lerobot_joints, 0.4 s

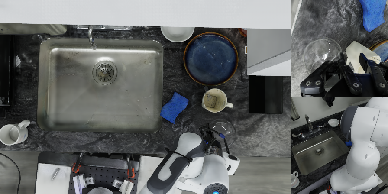R joints -24 -2 -26 -143 48 156 -33, 370 -395 269, 48 -7 -88, 76 53 37, 39. Camera 415 -148 1509, 4 0 -100, 11 -99 0
{"j1.pos": -23.8, "j2.pos": -2.3, "j3.pos": -25.9, "j4.pos": -142.6, "j5.pos": 47.5, "j6.pos": 155.5, "j7.pos": -33.4, "grip.pos": 44}

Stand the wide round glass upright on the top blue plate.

{"j1.pos": -25.3, "j2.pos": 7.1, "j3.pos": -26.9, "j4.pos": -134.0, "j5.pos": 53.6, "j6.pos": 151.4, "j7.pos": -39.6, "grip.pos": 45}
